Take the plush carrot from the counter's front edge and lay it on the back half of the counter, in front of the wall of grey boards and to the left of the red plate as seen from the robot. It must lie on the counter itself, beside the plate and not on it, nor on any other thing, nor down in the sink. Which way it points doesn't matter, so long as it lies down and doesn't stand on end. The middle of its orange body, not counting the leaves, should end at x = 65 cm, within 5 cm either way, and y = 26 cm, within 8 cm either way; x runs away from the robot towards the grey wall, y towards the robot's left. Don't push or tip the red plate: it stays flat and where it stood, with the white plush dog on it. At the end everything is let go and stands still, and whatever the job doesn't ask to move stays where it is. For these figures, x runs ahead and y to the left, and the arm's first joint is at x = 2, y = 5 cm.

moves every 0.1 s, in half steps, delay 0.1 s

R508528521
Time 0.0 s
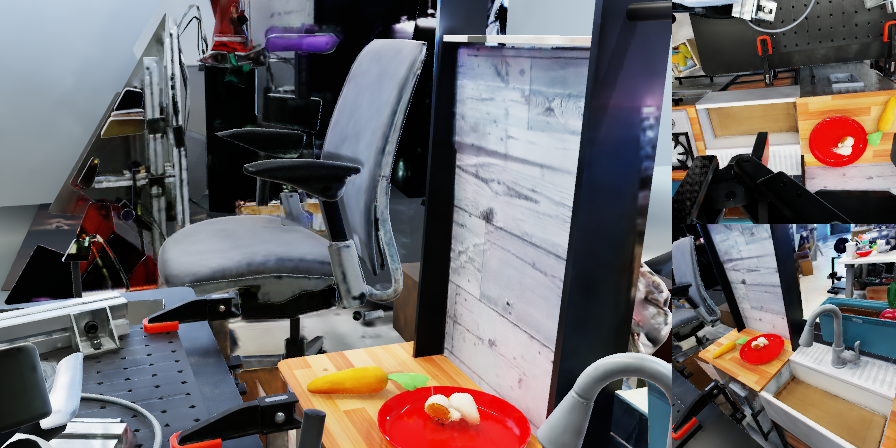C515 R473495408504600498478503598088e354416382

R519554543500502500500
R531590574500504500500
R539614595501506502500
R543632607502508503500
R546638612501510504500
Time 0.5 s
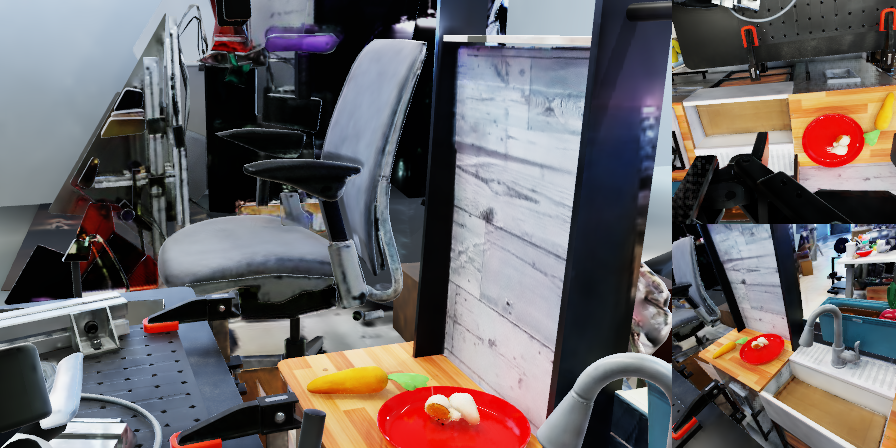C515 R476506417505600498479503598088e362412384

R549640613502510506500
R550642614503510505500
R551642616503510505500
R554640616503512505500
R557640617502512506500
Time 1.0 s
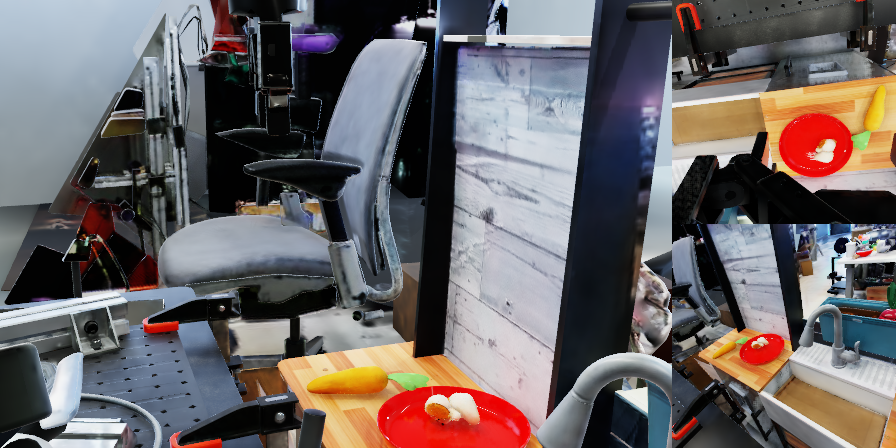C515 R483532435504600498483503598088e389406393

R558642616502510506500
R560646615501510504500
R562650613502510503500
R562654613502510503500
R560656612502510503500
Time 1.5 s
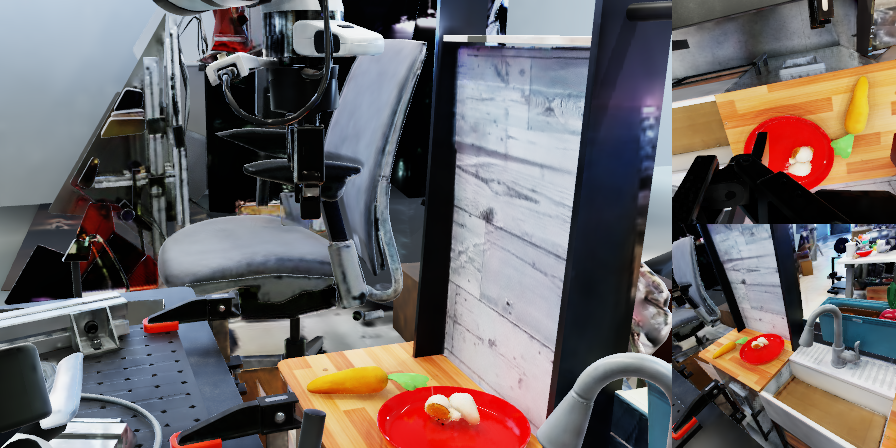C515 R490557454502600499488501599088e421412405

R560658607502510503500
R561662602501510502500
R559658593500508500500
R558654584499506498500
R552632569
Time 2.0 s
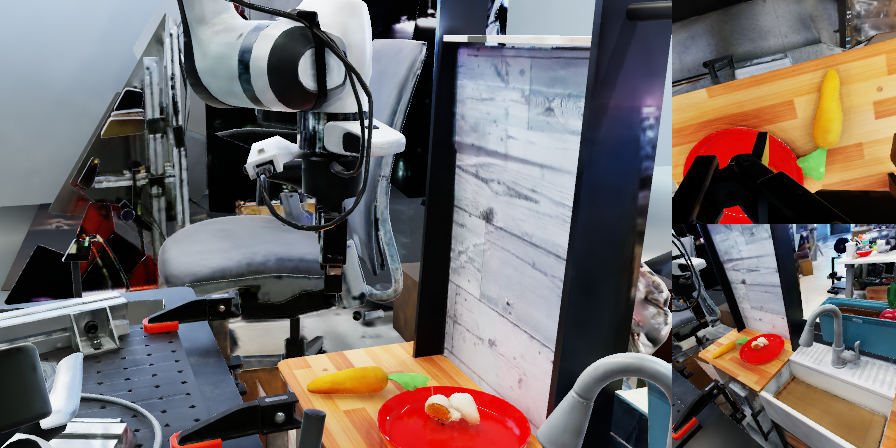C515 R496584471499600501493499600088e445430419

R548614557
R540572538
R533540526
R528514515
R523500508
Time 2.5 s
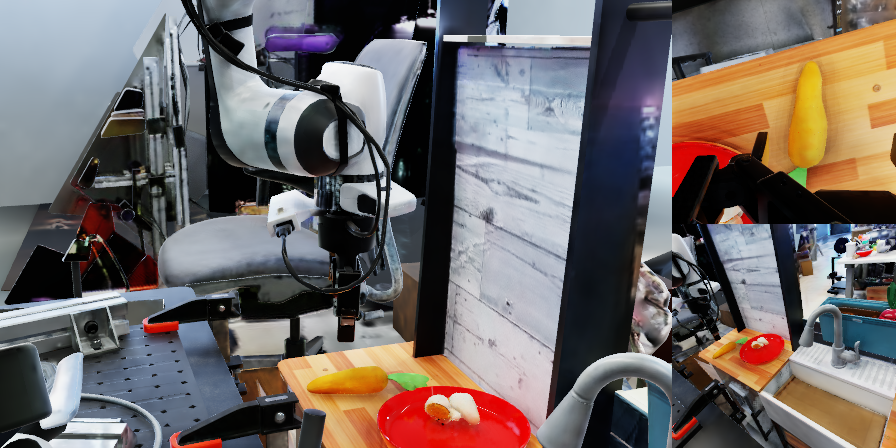C515 R500601479498600501494499600088e453446427

R520498503
R517498503
R511500502
R507502503
hold
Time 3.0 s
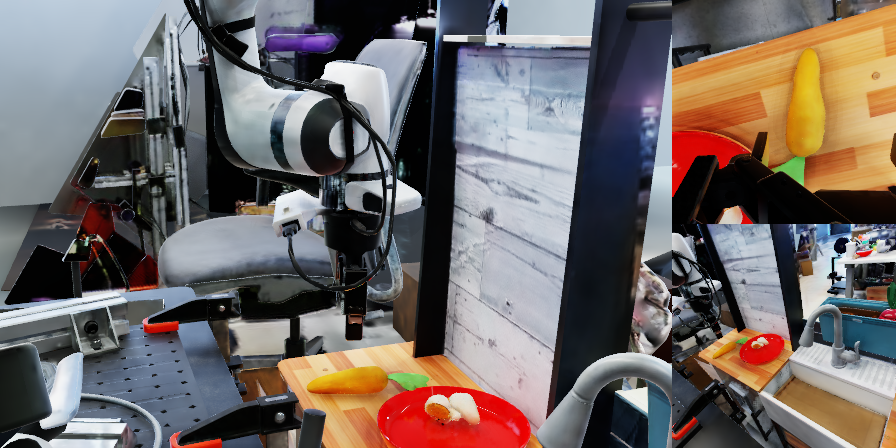C515 R502601480500600500494500600088e453446428

hold
hold
hold
hold
hold
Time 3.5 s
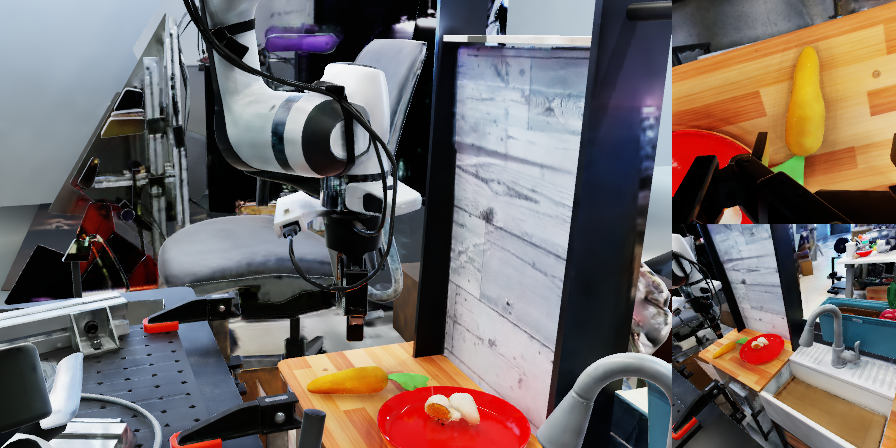C515 R503601480500600500494500600088e454447429

hold
R506532488500504500500
R514564475500508500500
R515586477500508500500
R512596486500506500500
R507582500503504500460
R506566508502502499460
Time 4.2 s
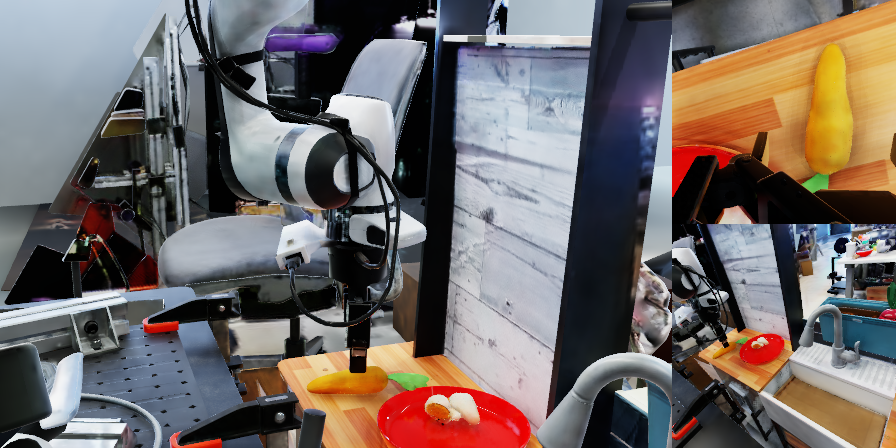C515 R504612475500600499498501600086e457454430

R505538511502502499460
R507518510502502499460
R504502519502500499460
R500492527502500499460
R494478529502500499460
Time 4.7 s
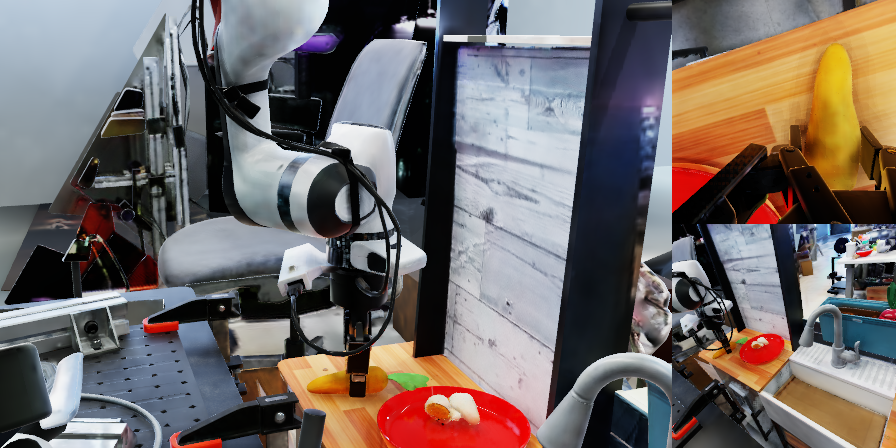C515 R504619476500600499498501600039e459460432

R490464527500502500466
R491452519500502500474
R493438510498502501474
R490446500500502503474
R484458492
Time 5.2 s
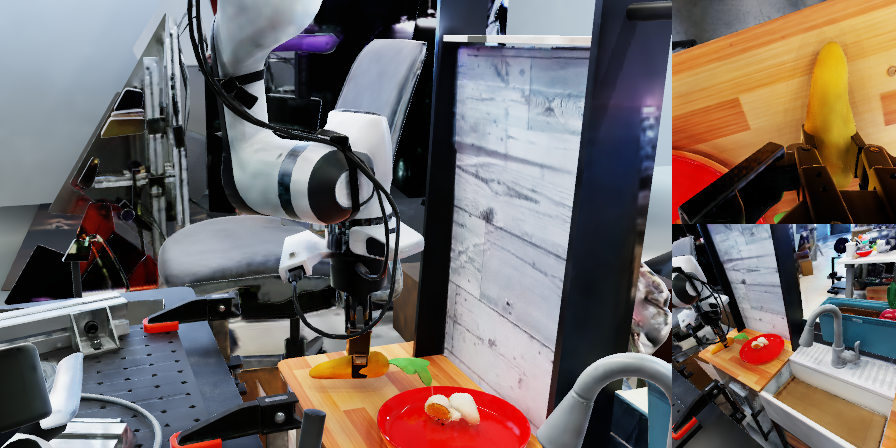C515 R506615482502600501498499600026e457459433

R479472488497502507490
R476480487497502507490
R476482487497502507490
R480482492
R485486496
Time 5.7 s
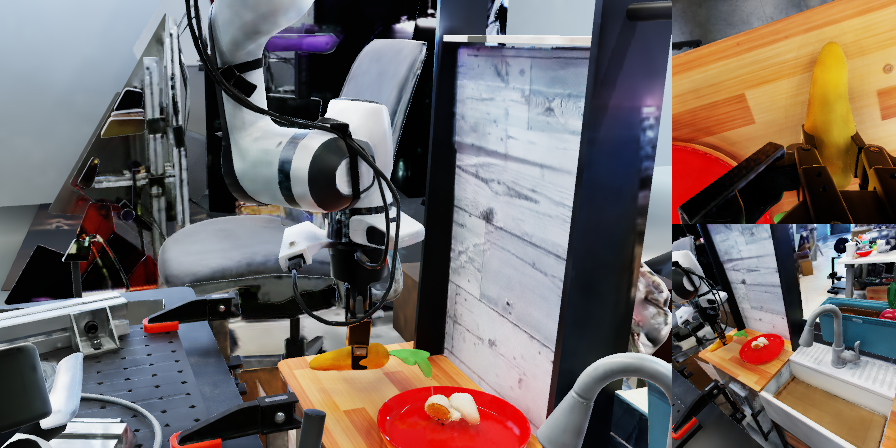C515 R505612481501600500498501600026e456456433

R492490499
R499496498
hold
R504504499
R503504500
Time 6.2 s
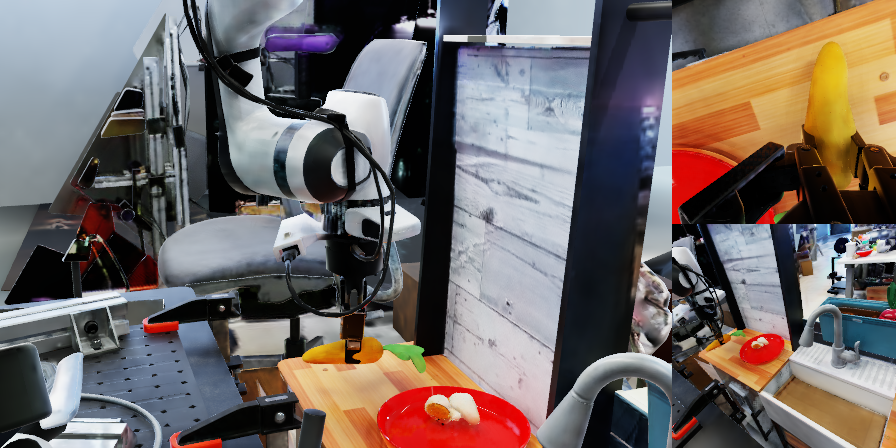C515 R503610480500600499499501600026e455453432

R502504503
R501504504
R502504503
R502504503
R503504500
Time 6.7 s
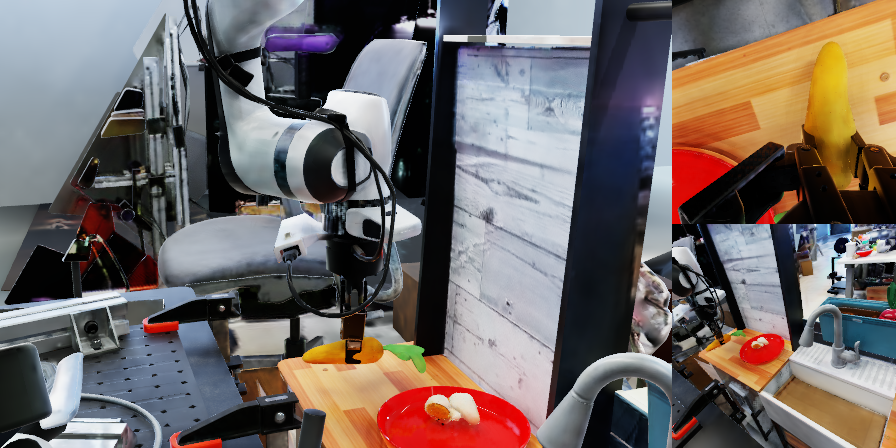C515 R503610480500600500499500600026e455453432

R503504500
R521500512508512497490
R541494522516522496490
R557492531524532495490
R566494534529536492490
R567504535531540492490
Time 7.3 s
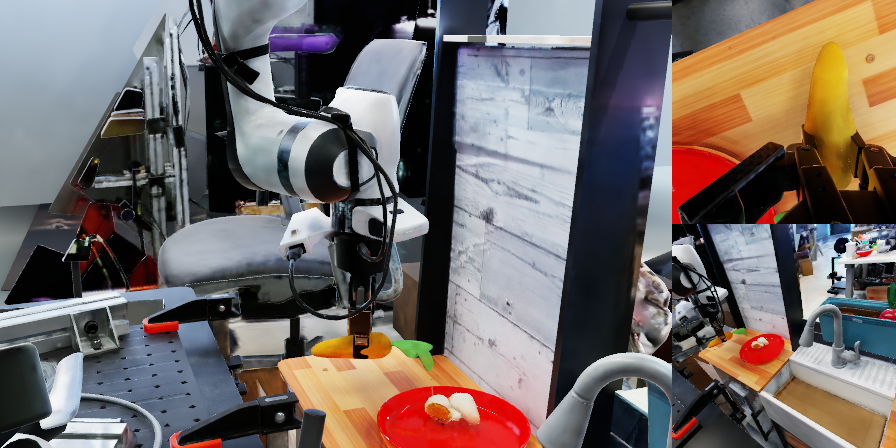C515 R507608482500600506508494600026e457454430

R566512537531542492490
R562526539531542492490
R564534541530542493490
R554546538523532494490
R545552532516524496490
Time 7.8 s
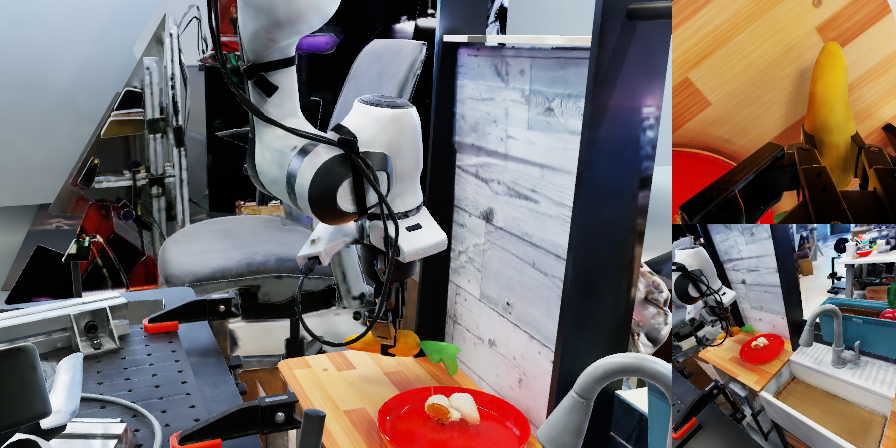C515 R517609486507597522529477593026e462459425

R533550528511516495490
R525544524507510495490
R520530520507508495490
R517518517505508497490
R514508517504506495490
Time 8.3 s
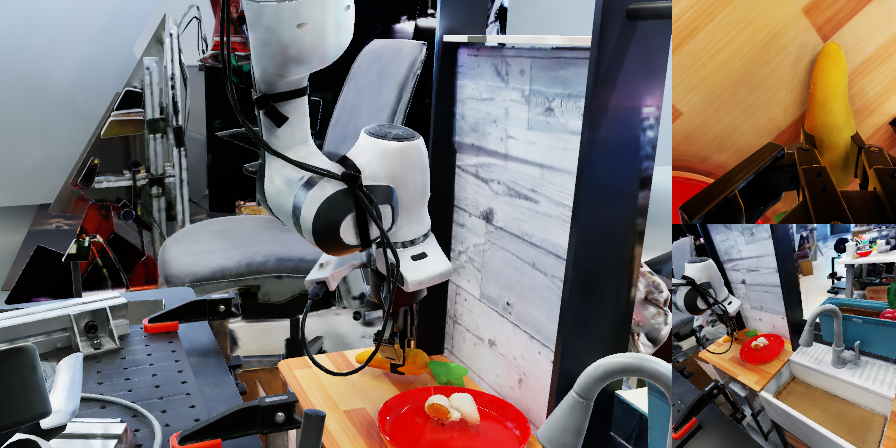C515 R520616488508596525534473590026e465467424

R513504515504506495490
R512502513504506495490
R511504512504506495490
R508506511
R506506508
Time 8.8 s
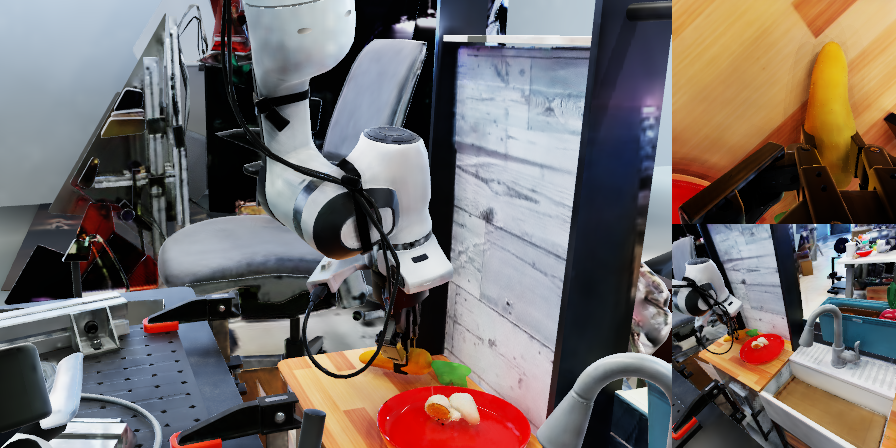C515 R522617490510596527536471589026e465468425

R503504505
hold
hold
R502498496
R501498494
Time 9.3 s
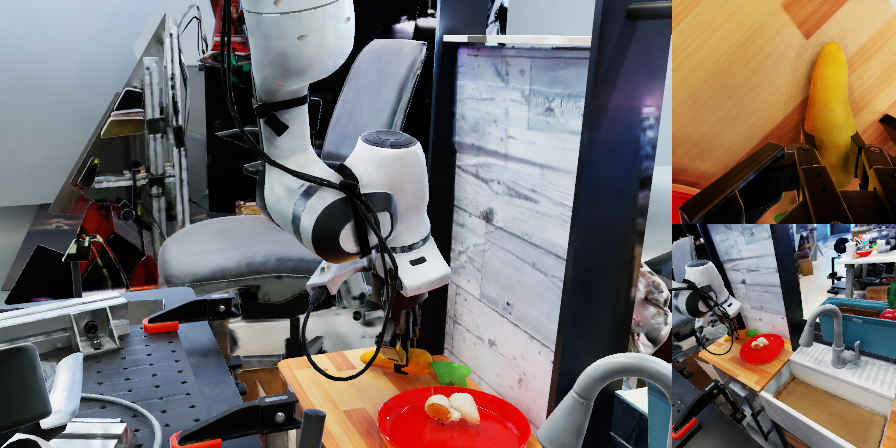C515 R522617491511595528537470588026e465470425

R501500494
R499500496
hold
hold
hold
hold
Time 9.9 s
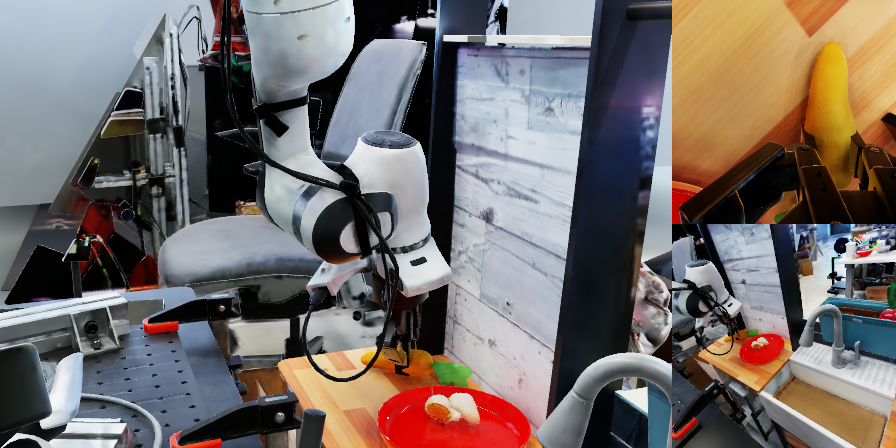C515 R522618491511596527536471588026e465470425

hold
hold
R499496498498500501534
R499496498498500501534
R499494498498500501534
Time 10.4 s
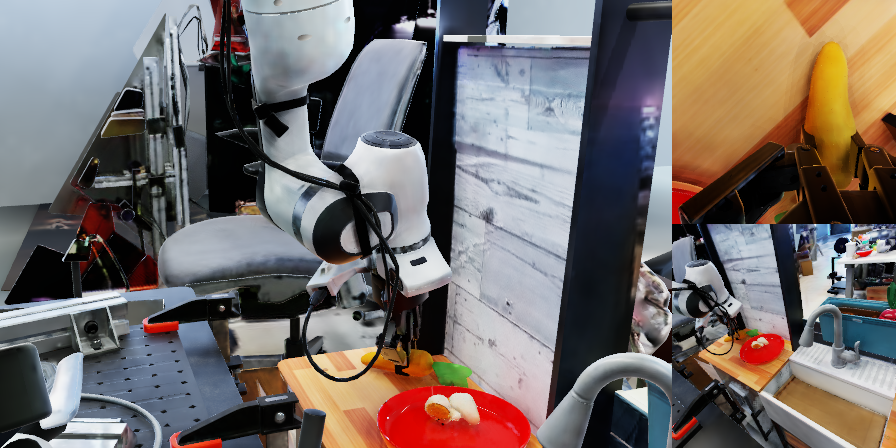C515 R522618490512596527536471588031e465469425

R499492498500500500525
R492468489501500502515
R485442479500500503506
R464406464500500503527
R444378449500500503527
